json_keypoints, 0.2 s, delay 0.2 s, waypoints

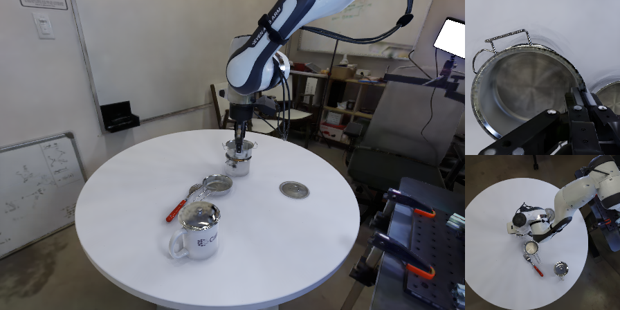R 647 -51 112, -2 0 -100, -53 85 1, 3. Camera 243 527 463, 53 -71 -47, -79 -62 5
{"arm": {"points": [649.7, -51.0, 231.6, 653.3, -60.5, 111.4, 641.0, -40.6, 111.8]}}

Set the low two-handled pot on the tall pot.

{"arm": {"points": [652.0, -51.4, 224.0, 657.5, -59.9, 104.0, 646.8, -43.0, 104.0]}}
